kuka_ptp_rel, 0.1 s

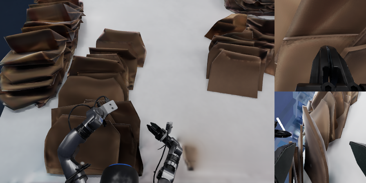R joints -37 -10 -35 33 22 47 67, 354 -118 99, 66 75 7, 44 -31 -84, 82. L joints -106 53 -76 16 -46 71 -38, 379 121 185, 38 -16 -91, -80 -55 -23, 0. Camera 48 -31 1028, 49 -1 -87, 2 -100 2

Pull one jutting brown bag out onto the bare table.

R: PTP_REL {A1 -0.66, A2 -0.22, A3 0.14, A4 1.61, A5 -0.20, A6 -0.38, A7 0.31}
L: PTP_REL {A1 -0.31, A2 -1.04, A3 -0.91, A4 1.49, A5 0.63, A6 -0.56, A7 -0.98}
